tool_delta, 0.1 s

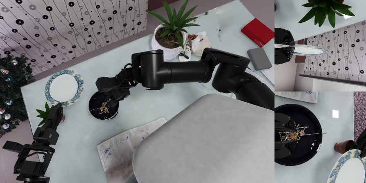R -153 730 177, -56 79 -26, -42 0 91, 18. L -342 664 149, 9 30 95, 2 -95 30, 3. Camera 858, 0 95 31, 100 0 0

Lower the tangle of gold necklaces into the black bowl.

R500500500500500500482 L500500500500500500497
